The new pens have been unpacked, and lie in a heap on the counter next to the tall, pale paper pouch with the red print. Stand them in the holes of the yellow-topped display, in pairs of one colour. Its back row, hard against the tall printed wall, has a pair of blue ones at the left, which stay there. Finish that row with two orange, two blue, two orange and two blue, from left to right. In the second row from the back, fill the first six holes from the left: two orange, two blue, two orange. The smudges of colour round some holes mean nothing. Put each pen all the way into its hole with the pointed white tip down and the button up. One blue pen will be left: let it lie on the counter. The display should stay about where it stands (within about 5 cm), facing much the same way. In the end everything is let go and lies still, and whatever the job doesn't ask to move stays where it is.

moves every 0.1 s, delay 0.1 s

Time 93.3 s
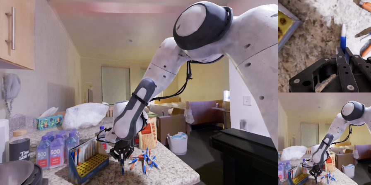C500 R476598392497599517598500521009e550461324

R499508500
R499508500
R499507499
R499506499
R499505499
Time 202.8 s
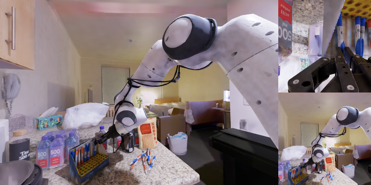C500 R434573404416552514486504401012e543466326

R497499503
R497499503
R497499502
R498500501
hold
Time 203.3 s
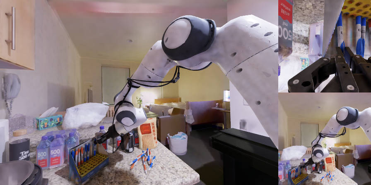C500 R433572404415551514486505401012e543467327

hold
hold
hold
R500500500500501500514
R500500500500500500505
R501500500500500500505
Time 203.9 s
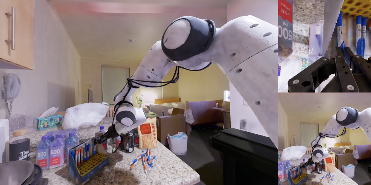C500 R433572404415551515486504401016e542467327

hold
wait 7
R502496499
R504491498
R511483497498501499500
R517475496497501499500
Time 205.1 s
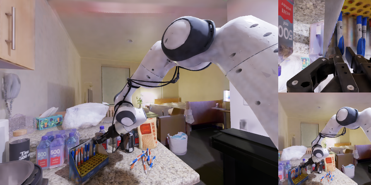C500 R433572405415551515485504401016e543466326

R529471493490504497507
R540470490483506495507
R546476489478509494505
R548483490476510493500
R547491490475511492500
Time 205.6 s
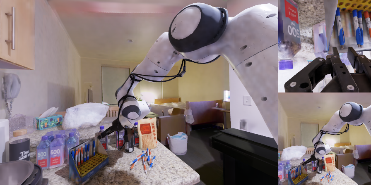C500 R440565406418555513481494402023e547462323

R544496490475511492500
R542498491475512492500
R541499492475513492500
R540499493475513491500
R540499494476514491500
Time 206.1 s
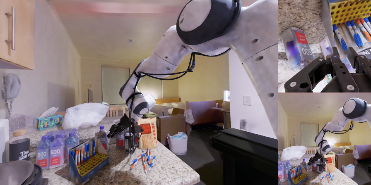C500 R455565406426567506463467413023e552457320

R539499494476514490500
R539499495477515490500
R539499495477515490500
R540500495478516489500
R541500496478516489500
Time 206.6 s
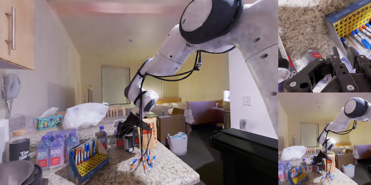C500 R468567407435576497445450433023e555456319

R541501496479516488500
R541501497479517488500
R540501498480517488500
R540501499481517487500
R540502501481518487500
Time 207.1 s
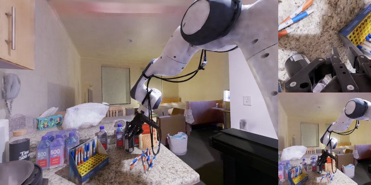C500 R481570408444582490428446457023e557456320

R541502503482518486500
R542504504482518486500
R543507505483518485500
R544510507483518484500
R544513508483518483500
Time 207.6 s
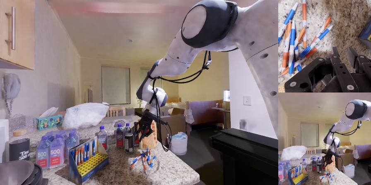C500 R498573408456588480412454488023e559456321

R544514509484519483500
R543516509485519482500
R542517509485519482500
R537520508486518482500
R532520508488516483500
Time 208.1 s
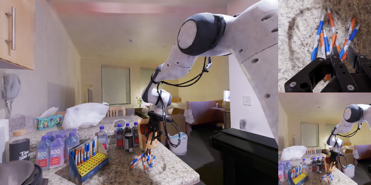C500 R514578410468591473405470513023e559458326

R524518507490513485500
R515517506492511487500
R508515505494509489500
R505514504495507490500
R503512504495506492500
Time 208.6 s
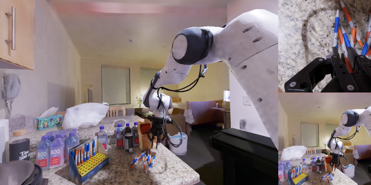C500 R522586411477591466405487530023e556463331

R502510503496505492500
R502508503497505493500
R502508503497505493500
R502507503497504493500
R501505503497504493500
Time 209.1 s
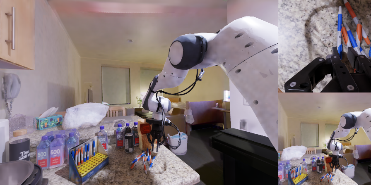C500 R523591411481591464407494536023e554466334

R501503503498503494500
R500500503499502495500
R501499502499501496500
R501498502499501496500
R501497502499501497500
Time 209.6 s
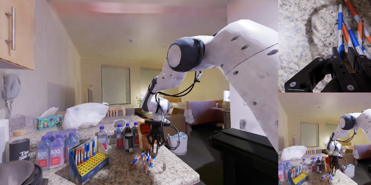C500 R523593411482591463407497537023e553467335

R501498502
hold
hold
hold
hold
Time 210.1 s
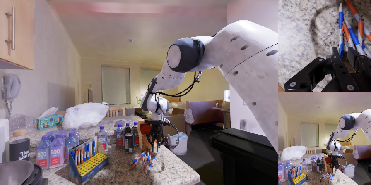C500 R524592412484591462408500538023e553468336

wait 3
R499508499
R499516498
R499517498
R498520499
R496519501
R495516502503501502500
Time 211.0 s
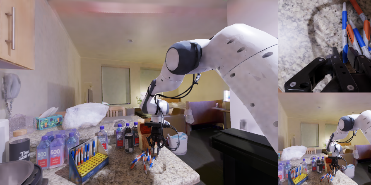C500 R525596410486591460408502538023e552470337

R495514503503501502500
R495513502503501503500
R495510502502501503500
R495510502502501503500
R494510502502501503500
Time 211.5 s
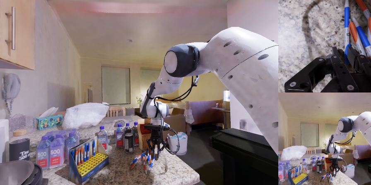C500 R525600410487591461407503538023e551471338

R494511502502501504500
R494513501502501504500
R494514501502501503500
R494515501502501503500
R494515501502501503500
R494514501502501503500
R494514501502501503500
R494514501502501503500
R497514500502500503500
R499511500502500503500
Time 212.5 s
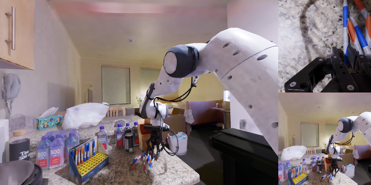C500 R523601411486591461408502538023e551472339

R501510500
R502508499
R502508499
R502508499
R502508499
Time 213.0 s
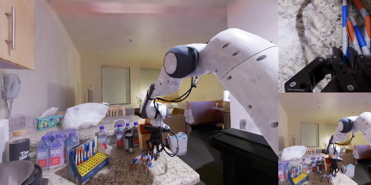C500 R523602411484591462408500538023e551472339

R502508499
R502508499
R502508499
R502508499
R502508499
R502508499
R502508499
R503509499
R503509499
R503509499
R503509499
R503509499
R503509499
R503509499
R503509499
R503509499
R503509499
R503509499
R503509499
R503509499
R503509499
R503509499501500500477
R503508499501500500477
R504505498501500499481
R509501496500500499491
R509497496500500498493
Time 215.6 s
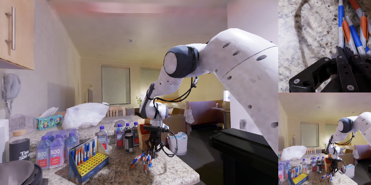C500 R521602412483591463408498539008e551472339

R509492496500500498493
R509484496500500499493
R509477497
R508466498500499499493
R507456499501497500493
R503446500501495502493
R500441502502493504493
R496435506504489506493
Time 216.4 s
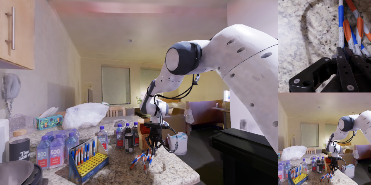C500 R521597413483592464407497537008e552470337

R494432509505486508493
R491426513507483510493
R488422516508480511493
R487420517509478511493
R486420518510477511493
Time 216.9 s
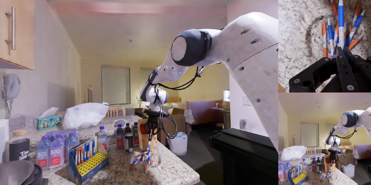C500 R516575419477592470403482519008e556464332

R492440511507483508493
R499460504503490504493
R504478498501494501493
R505487496499496500493
R505488495499497499493
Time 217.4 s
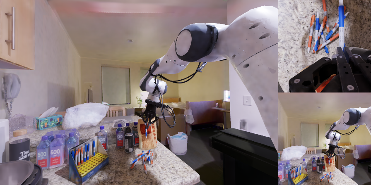C500 R512560424473593473404473503008e559461330

R505488495
R505488497
R503489498
R502492498
R501496498
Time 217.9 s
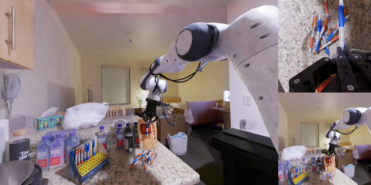C500 R513558423474592472404473500008e559461330

hold
R500502499
R500502499
R500502499
R500502499
R500502499
R500502499
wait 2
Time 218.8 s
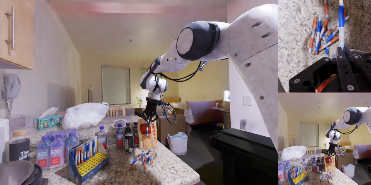C500 R513557423474592472404473500008e560461329

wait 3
R500503498500502500493
R501506496499503499493
R503513490498504498493
R504518485497506497493
R506526479496508495493
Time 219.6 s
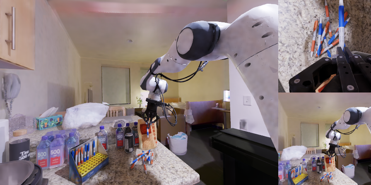C500 R514559421475592470403475503008e560461329

R507532474496510493493
R506525478497508494493
R506526475497509494493
R507527474496510493493
R508529472496511493493
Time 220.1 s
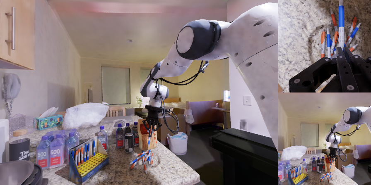C500 R516570413478591465403483516008e559460329

R509532471496511492493
R510534470496511492493
R510531472497511492493
R509532475497510492493
R509530478498509493493
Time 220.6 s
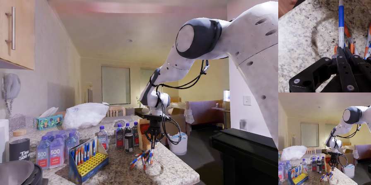C500 R520583402482590461405494530008e558460328

R507524485499507494493
R505523492500504496493
R503522499501503498493
R501521502
R500521504
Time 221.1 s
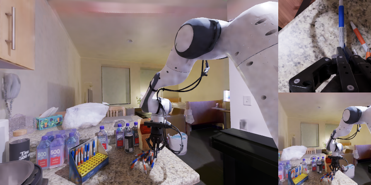C500 R522592395484590460407500536008e557460328

R498519505
R496517505
R495514505
R495513505
R495513505
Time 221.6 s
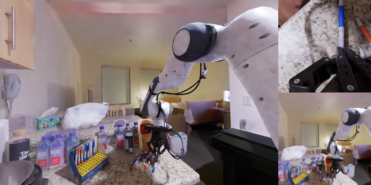C500 R523597395486590460407501536008e556462330

R495511505
R495510505
R495509506
R495508506
R495506506
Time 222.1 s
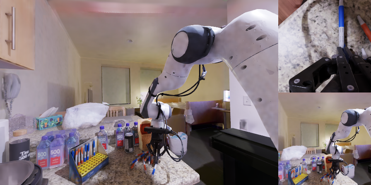C500 R523599395486590460407502537008e555463331

R495505506
R495505506
R495505506
R496504505
R498503504
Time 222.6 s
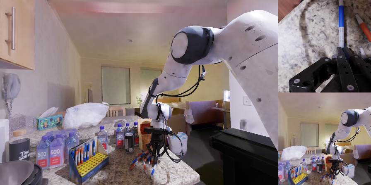C500 R522600396484590460407500537008e555463331

R499502503
R500500503
R500499502
hold
hold
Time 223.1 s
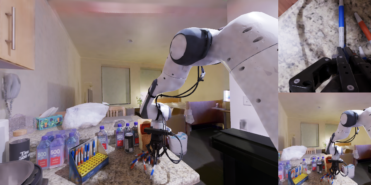C500 R522601396484591461407499537008e554464332

hold
hold
hold
R500500499499500500514
R500500499499500500509
R500500499499500500508
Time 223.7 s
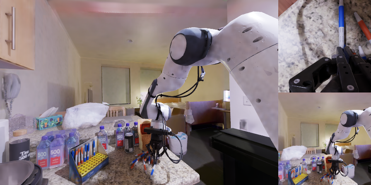C500 R522601397484591461407499537013e554464332

hold
hold
hold
hold
hold
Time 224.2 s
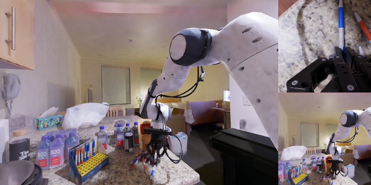C500 R522601397484591461407499537016e554464332

hold
hold
R501495500
R501490500499500500500
R501479501496500500500
R502470502494500500500
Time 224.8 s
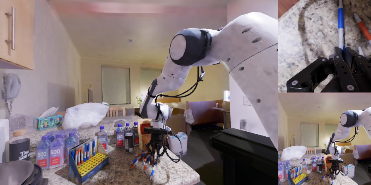C500 R522600396484590459407500537016e554464332

R503473505492500502507
R505480507491500503507
R507489508490501504505
R507496510489501505500
R504502509492501504500
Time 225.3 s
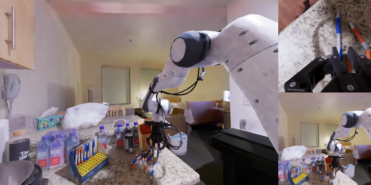C500 R522591397481584450407501537024e556465334

R501504507495500503500
R498504504
R496502502
R497500501
R498499501
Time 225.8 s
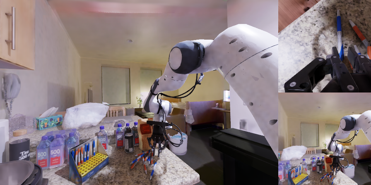C500 R523592399479581445407500537024e556469338

hold
hold
hold
hold
hold
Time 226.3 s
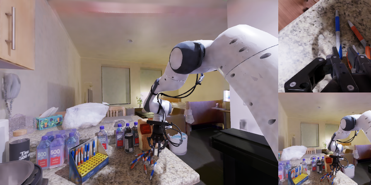C500 R523592399478580445407499537024e556469339

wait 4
R501509499497500501500
R500517499494500502500
R500517500494500502500
R499520502495500503500
R497518503496500503500
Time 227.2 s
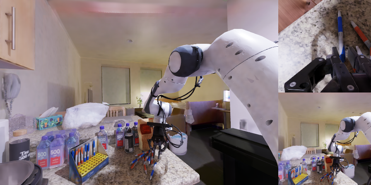C500 R524594398478578442407501537024e556471341

R495513503497500503500
R495510503498501503500
R495509502
R495506502
R496506502
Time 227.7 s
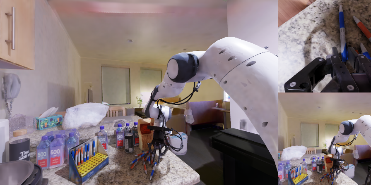C500 R524600398477576439407501536024e555476345

R496506502
R496507502
R496507502
R496507503
R496507503
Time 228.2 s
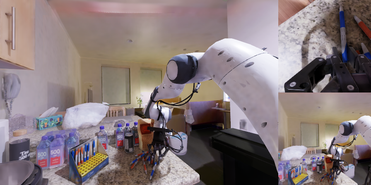C500 R523601398477575438407501536024e555477346

R496507503
R496507503
R496507503
R496507503
R497507503
R498506503
R499503502
R499503502
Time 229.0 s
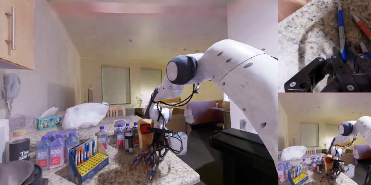C500 R523602398475574438407500537024e555477346

R499503502
R499503502
R499503502
R499503502
R499503502
R499503502
R499503502
R499503502
R499503502501500499477
R499504502501500499477
R499503502501500499480
R499501500501500499488
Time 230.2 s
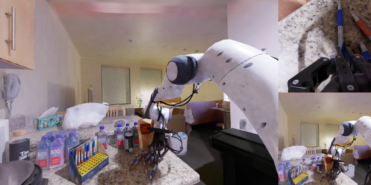C500 R523602398475575438407499537012e555477346

R500497500501500499489
R500492501501500499489
R500482501
R500471502
R503456508503498501490
R506442512504496503490
R512433523508492506490
